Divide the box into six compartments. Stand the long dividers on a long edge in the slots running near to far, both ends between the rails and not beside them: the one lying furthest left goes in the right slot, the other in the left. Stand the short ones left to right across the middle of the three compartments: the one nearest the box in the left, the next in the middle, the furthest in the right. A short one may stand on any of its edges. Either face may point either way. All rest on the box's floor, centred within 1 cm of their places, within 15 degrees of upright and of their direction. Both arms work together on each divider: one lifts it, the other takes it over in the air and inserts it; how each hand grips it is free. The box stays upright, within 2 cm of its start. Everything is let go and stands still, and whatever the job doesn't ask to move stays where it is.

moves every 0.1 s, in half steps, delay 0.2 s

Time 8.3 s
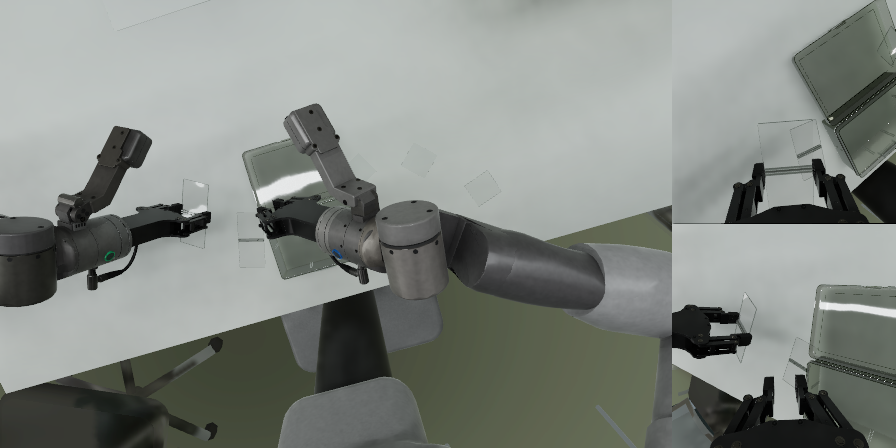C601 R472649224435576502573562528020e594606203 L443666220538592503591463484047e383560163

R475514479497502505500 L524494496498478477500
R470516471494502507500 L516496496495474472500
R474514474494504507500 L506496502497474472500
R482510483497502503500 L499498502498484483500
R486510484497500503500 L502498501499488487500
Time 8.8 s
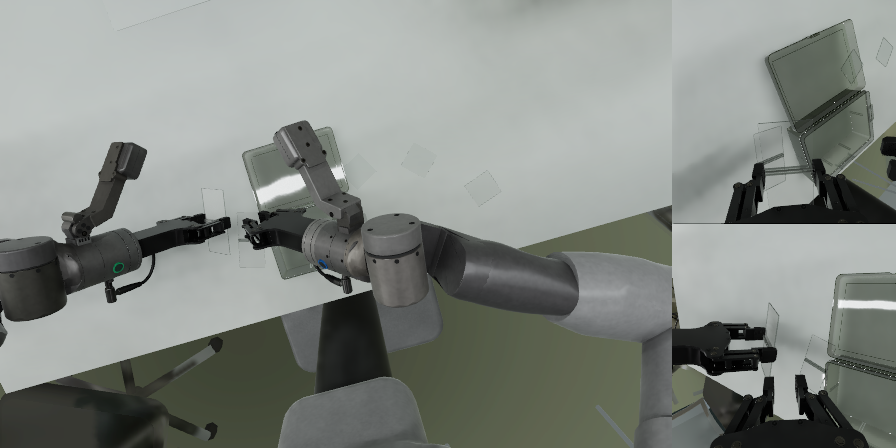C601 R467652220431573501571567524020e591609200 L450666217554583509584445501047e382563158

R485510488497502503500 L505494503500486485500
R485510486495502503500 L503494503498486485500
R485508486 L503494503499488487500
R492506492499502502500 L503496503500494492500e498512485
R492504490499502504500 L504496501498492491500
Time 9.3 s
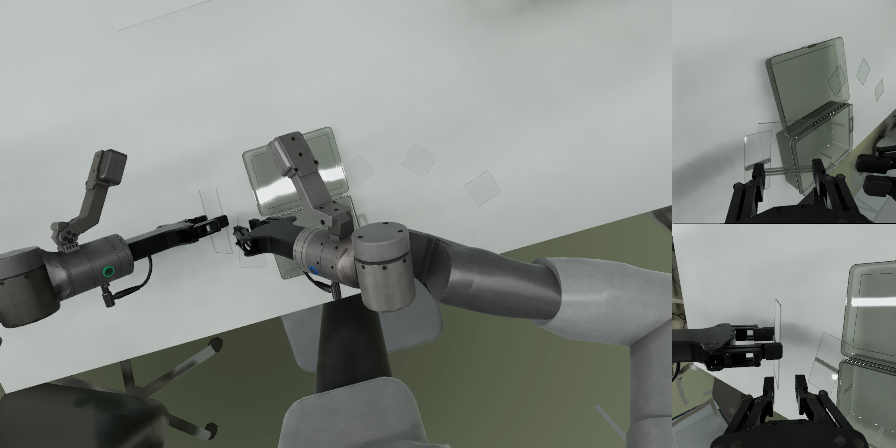C601 R463654217429571500569569522020e589611198 L450666217563577515576436512047e380565153

R489506487 L503494503499488487500
R487506486497500503500 L501494502500488485500
R490504491 L501496502500492492500
R497504495 L503496505
L503494503
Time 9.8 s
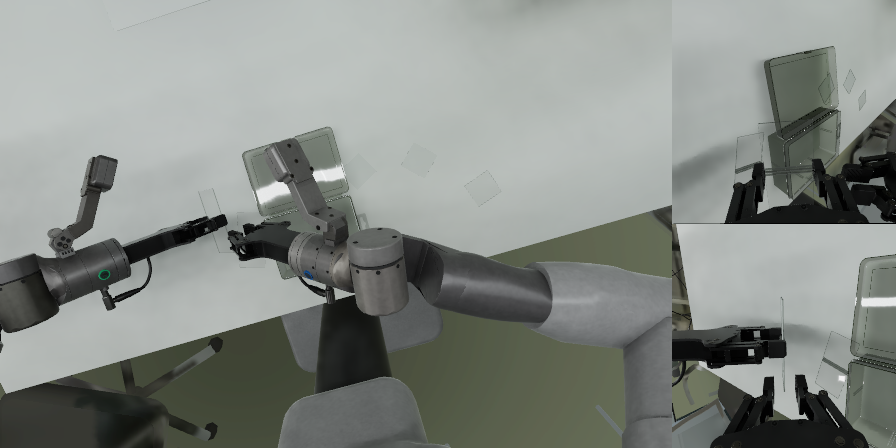C601 R461655215427569500567571520020e588613197 L450666217567571520569430519047e380567150

L503494503
L503494503
L503494503
L504496501
L502496501
hold
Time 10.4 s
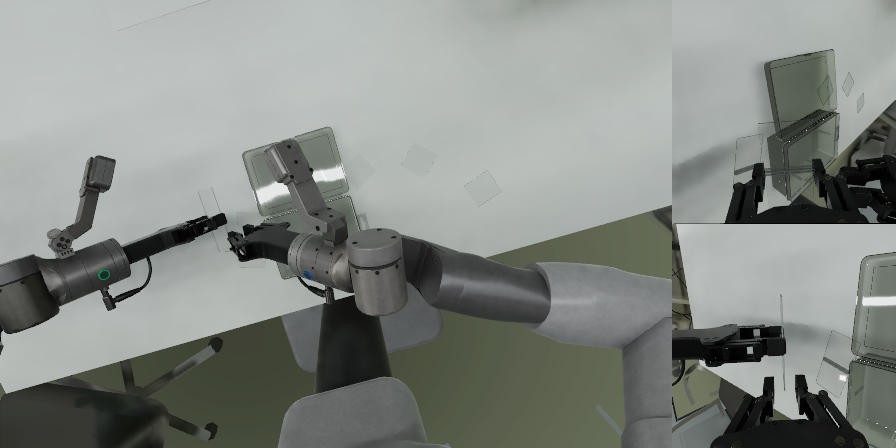C601 R460655214427569500567571520020e588613197 L450665218568571520568429519047e380567150

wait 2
R487514494
R476528489500502500500
R482522489
R484518492
R481520495
R479520492
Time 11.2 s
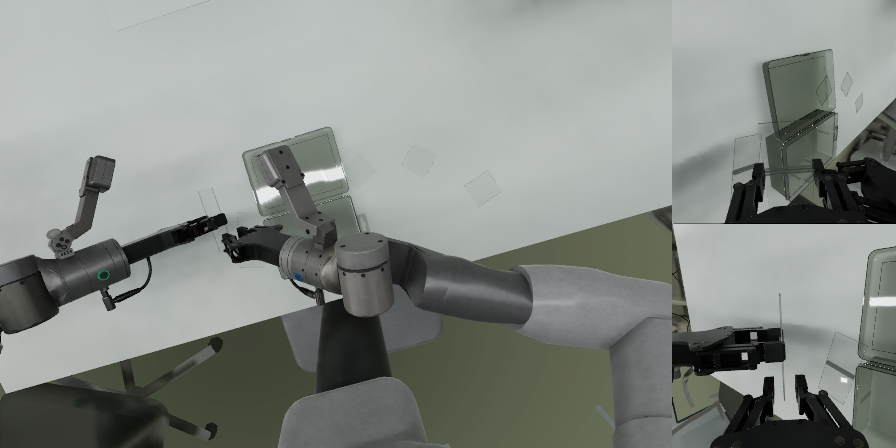C601 R457659213427569501567571519020e585615196 L450665218568571520568429519047e380567149

R486514496
R494504498500500500480
R499500502500500500480
R499498502500500500491
hold
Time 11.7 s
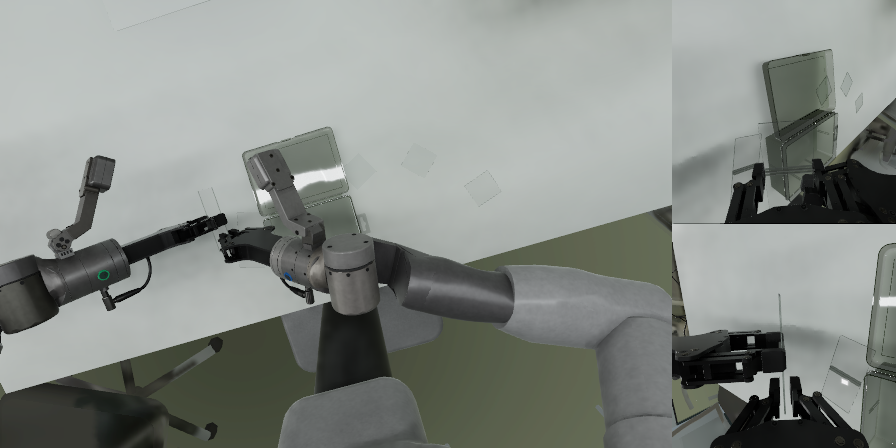C601 R454663212427569501567571519005e581616195 L451665218568571520568429519047e380567149

hold
hold
L500500500500500500519
L500500500500500500519
L494496498500500500514
L490492497
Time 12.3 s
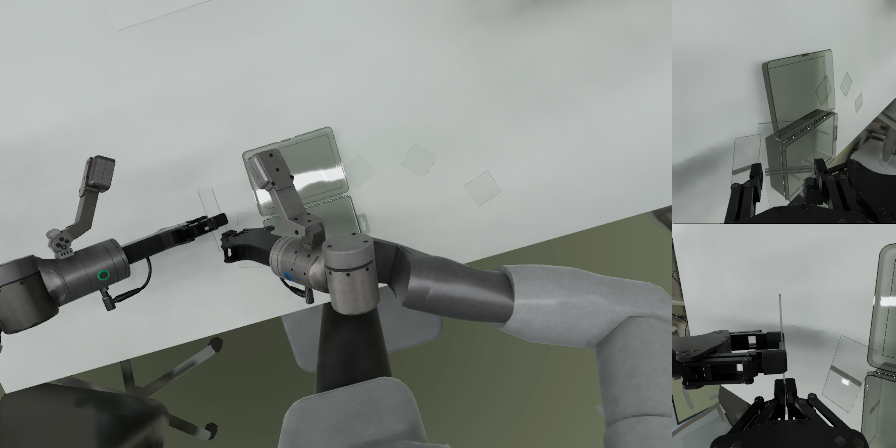C601 R454662212427568501567571519001e581616195 L451665218568571521568429519056e380567149

L490490497
L492490498
L492490498
L492490498e498504485
L496494499e499506489
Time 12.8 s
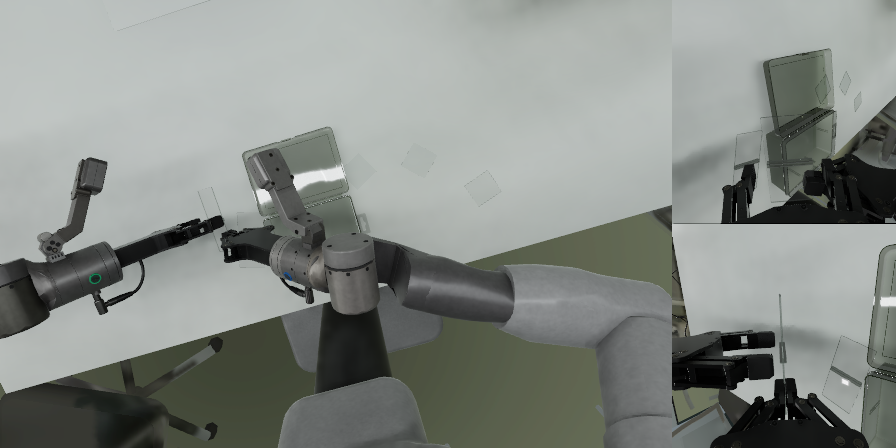C601 R454662212427569501567571519001e581616195 L449663217568571520568429519065e379566148

hold
hold
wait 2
R516502496502500492499 L491492496
R531502492504500485499 L483484495
R553502487507500475499 L477482494498502506500
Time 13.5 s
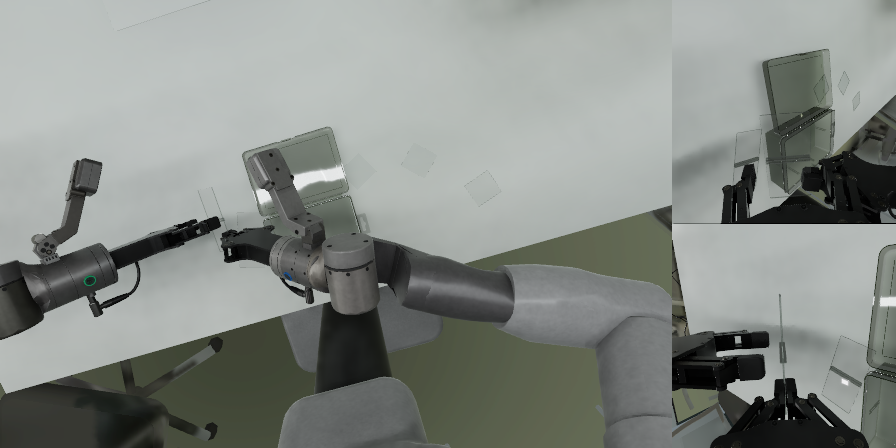C601 R454662212428569501568571519001e582616196 L448662217568570520568429519065e379566145

R569502483509500467499 L480484489499504510500
R545500487508500479499 L489490493500502508500
R543500487508498479499 L501510490497506518500
R564504484508500469499 L508526486497510528500
R545500487506500479499 L513516489497508518500
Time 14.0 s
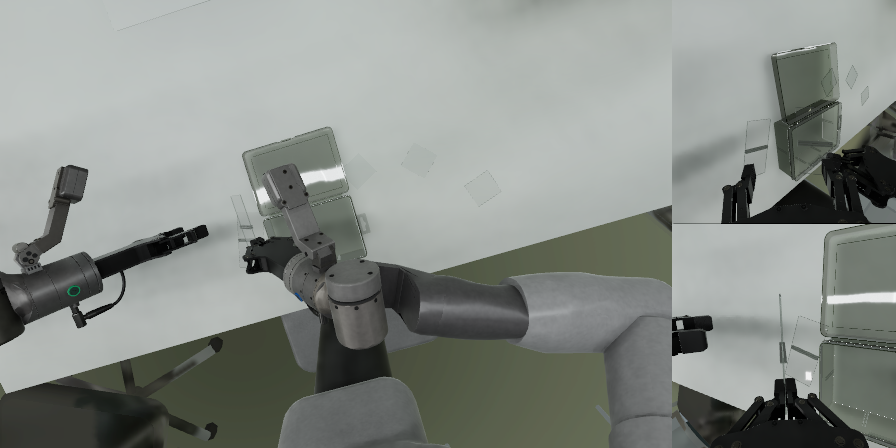C601 R466663209444583506581553523001e583615197 L443660214563576518574435519065e378564143

R545500487506500479499 L514520485497508520500
R564504486510500470499e496444594 L511532482496510530500
R541500486508498479499e493436604 L516520486497508520500
R553500504513496474499 L514520485497508520500e506516524
R565500490511500468499 L509530482494508530500e511522536
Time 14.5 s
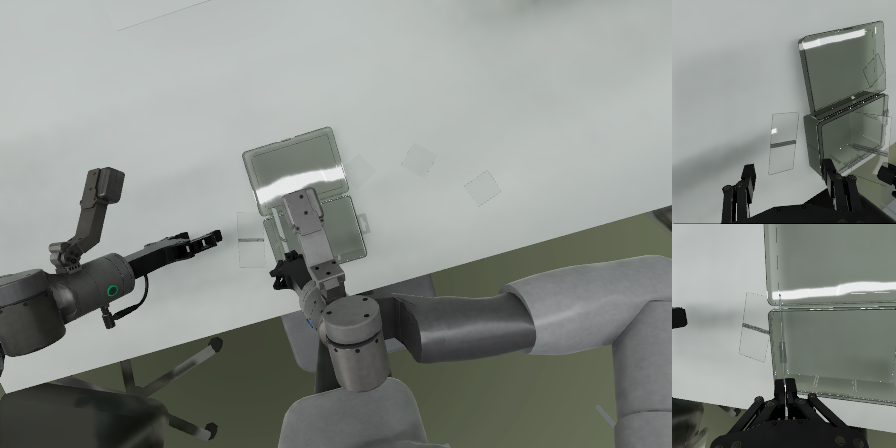C601 R480663204465593510591532525001e582609206 L445666211545589511587454514065e379564148

R549498509514496477499 L518520486495508519500
R544498512514494479499 L518520486496510522500
R554506492509498473499e418408559 L510528484497510528500
R537502500511496480499e431428542 L517522482495508517500
R514506508508496492499 L512526485495506519500
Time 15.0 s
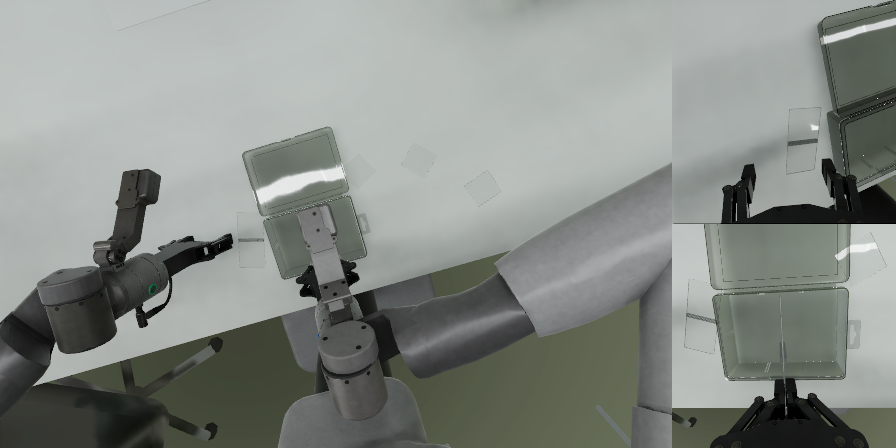C601 R493664201487598516596509526001e570587230 L446672207524597506597476509065e382568156

R508512502 L508532486496508524500e523534537
R506514500501502498499 L513530483494508521500e524540533
R502510499e486490505 L509518490497504510500
R501508498e486486507 L507514496499502504500
R495504505 L503518497499500504500
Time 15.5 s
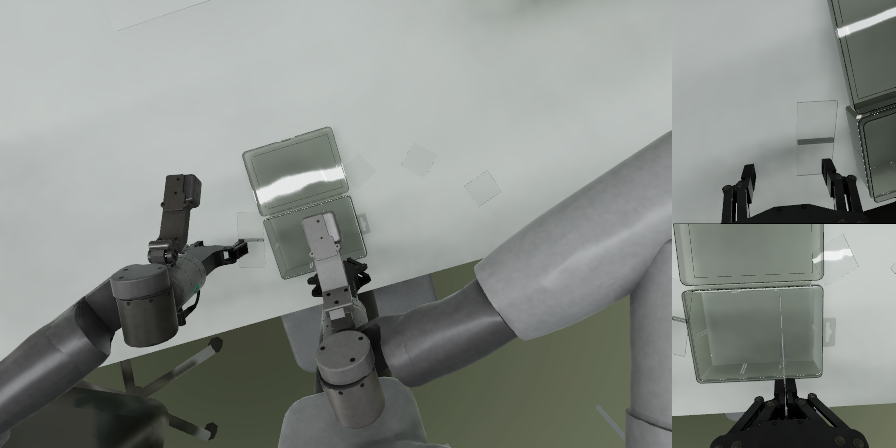C601 R498666201494598520596501527001e562579235 L448678204506600501600494504065e387574166

R495504503 L503520497498502506500
R496504501 L500518494
R496504499 L501516496499500504500e506520500
R496504499 L501516496499500504500e507524498
R498504499 L505514497499502504500
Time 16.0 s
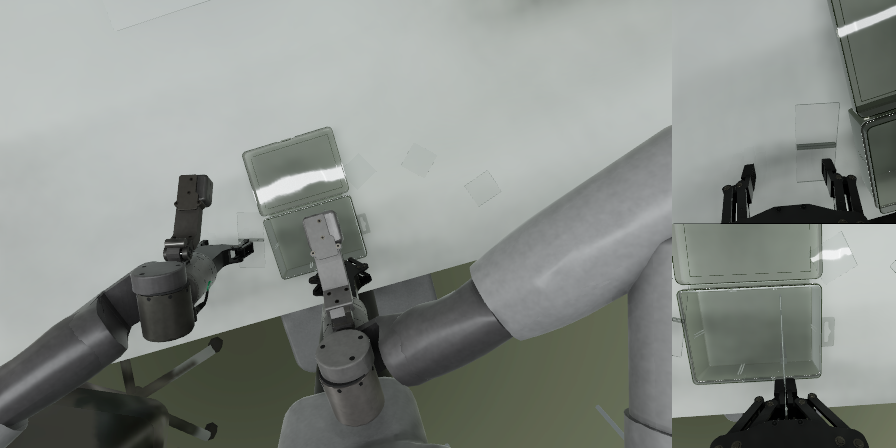C601 R498667202494598520596500527001e561577235 L449682203502600501600498502065e389577168

L501508498
Re493494502 L500504500
Re493494502
hold
hold
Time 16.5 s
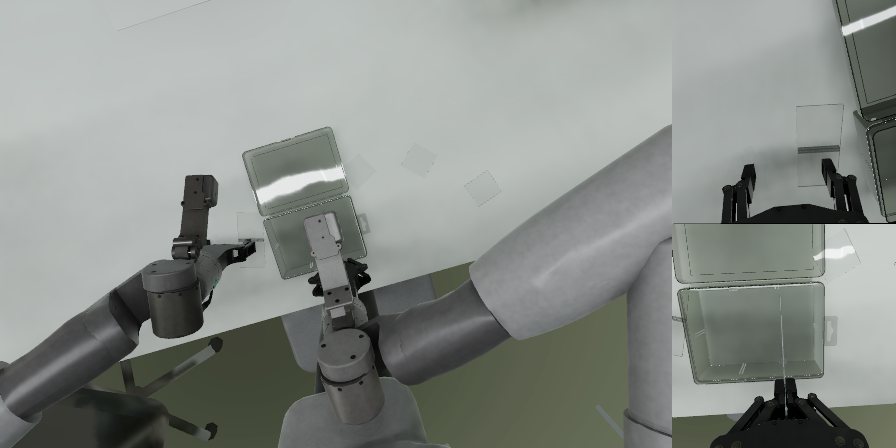C601 R498667201493598520596501527001e560577236 L449684203500600500600500502065e390580168

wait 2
R497502505
R492504506
R495504505
R496504501
R498508499
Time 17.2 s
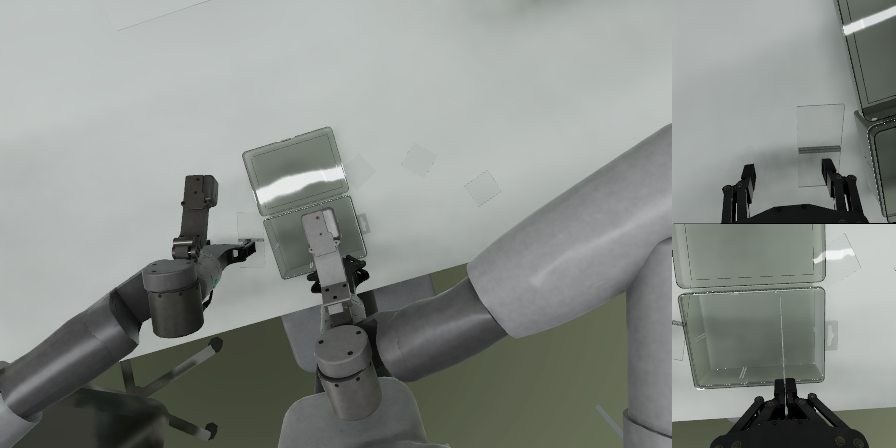C601 R497668202494598520596501527001e560577236 L449684203500600500600500502065e390580168

R501512498
R501514496
R501514496
R501514496
R501514496
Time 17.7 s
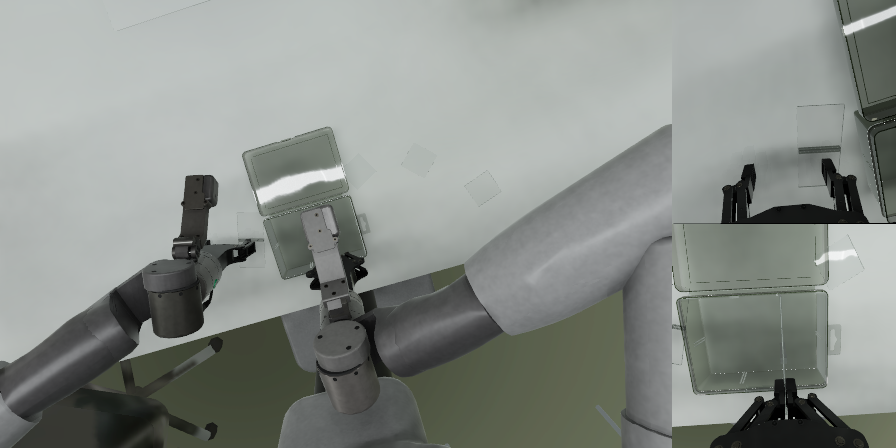C601 R496670203493598520596501527001e559578235 L449684203500600500600500502065e390580168

R501516496
R502518494
R502512494
R503506495
R503502497
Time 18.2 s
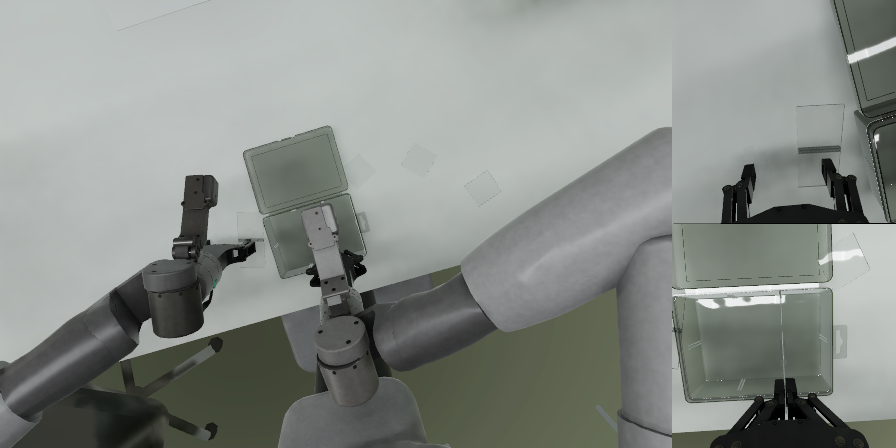C601 R496673203493598520596501527001e559579235 L449684203500600500600500502065e390580168

R503502497
R503502497
R503502497
hold
hold
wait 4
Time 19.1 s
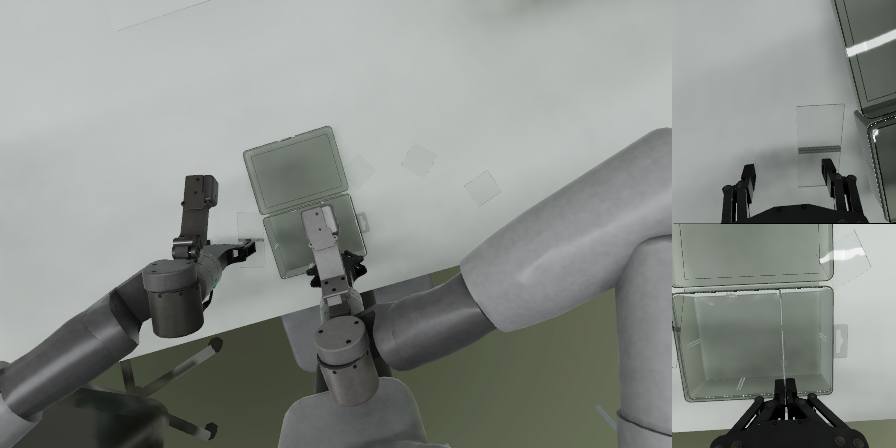C601 R496673203493598520596501527001e559579235 L449684203500600500600500502065e390580168

R501496498
R501492498
R501492496
R501494498
R500496500
R500500500501500498499
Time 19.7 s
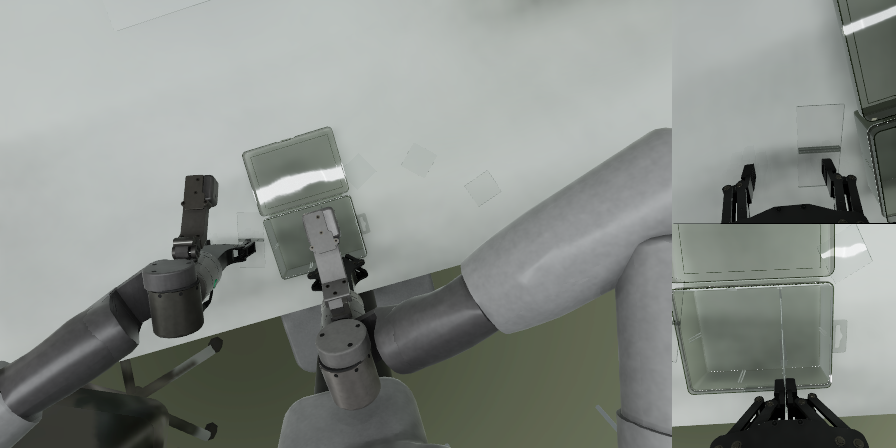C601 R497673201493598519596501527001e559579235 L449684203500600500600500502065e390580168

hold
hold
R497496503
R497496503
R499498504
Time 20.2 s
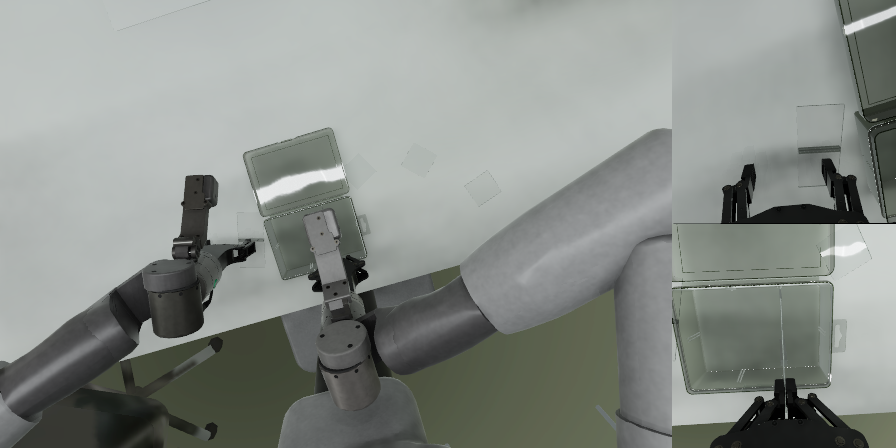C601 R497673201494598519596501527001e559580235 L449684203500600500600500502065e390580168

hold
hold
R499500502496500499499
R499502502492500498499
R497502505490502497499
R495502505488502499499
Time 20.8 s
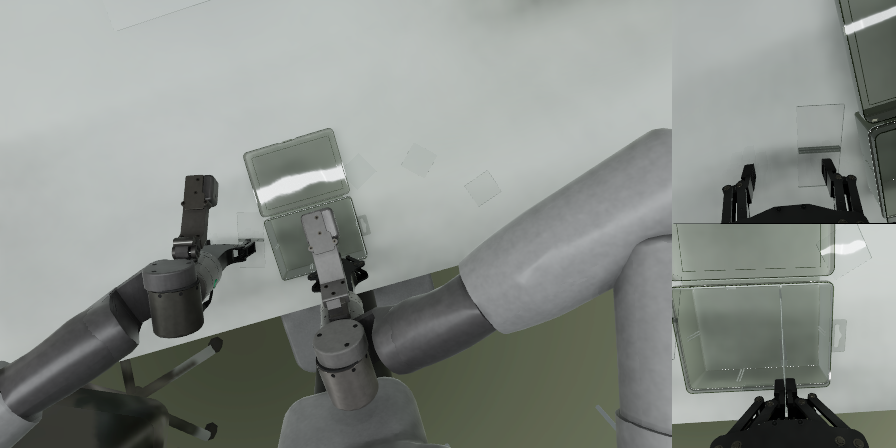C601 R497673201495598517596500528001e559580235 L449684203500600500600500502065e390580168

R493502504490500499499e527514493
R495502505490500499499e527518491
R502504499492502498499
hold
R501502496
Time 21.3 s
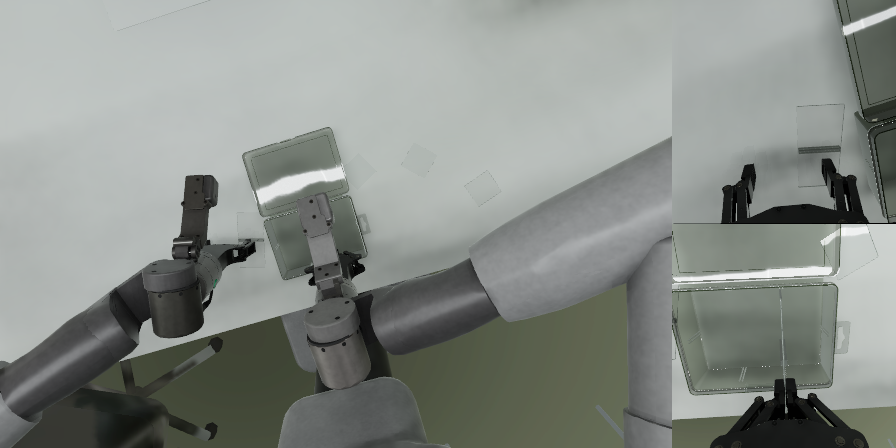C601 R496673202497600509596500527001e563581234 L449684203500600500600500502065e390580168

hold
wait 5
R502500501
R502502501500498500499
hold
hold
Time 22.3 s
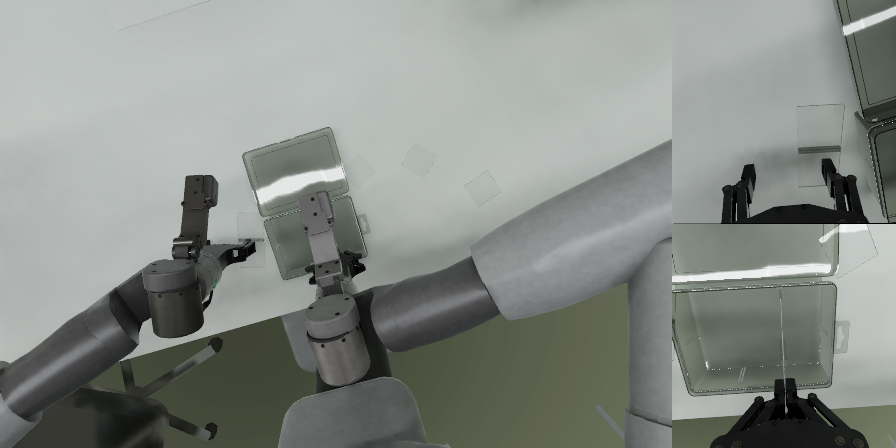C601 R497674202497600508596500527001e564582234 L449684203500600500600500502065e390580168

hold
hold
hold
R498502501
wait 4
R500502500
R500504500
R500508500
R501510498
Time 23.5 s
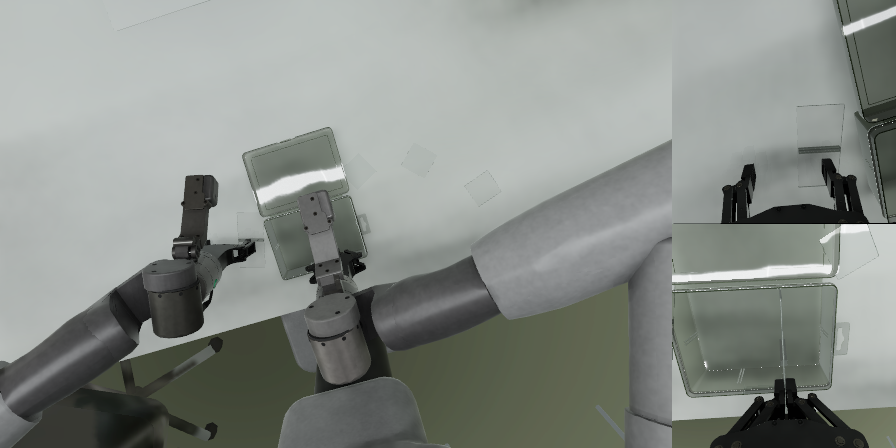C601 R497674202497600508596500528001e564582234 L449684203500600500600500502065e390580168

R499510496e509520490
R499510496e511522490
R505506497
R506504500
R508502500
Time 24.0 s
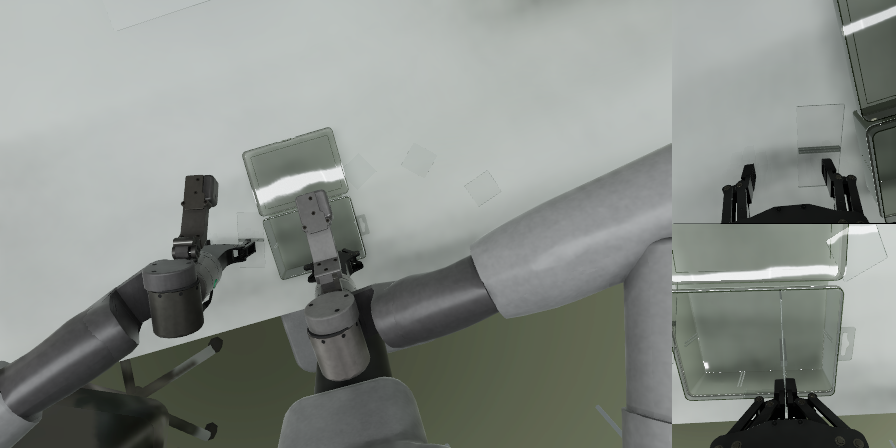C601 R496676202496600508596501528001e565584232 L449684203500600500600500502065e390580168

R508502500
R506502500
R506502500
R506502500
R504502501
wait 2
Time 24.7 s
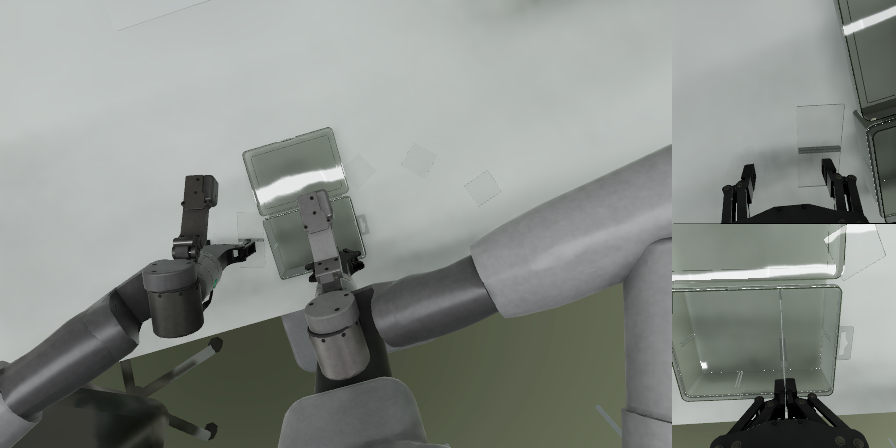C601 R496677202497600508596501528001e565585232 L449684203500600500600500502065e390580169

hold
R500506500498500499499 L500502500500502500500
R502516499494502498499 L499506502500506500500
R498522499 L500510500
R494522500 L500510500
R492512498e507518489 L500506500
R493508496e509518490 L498508499
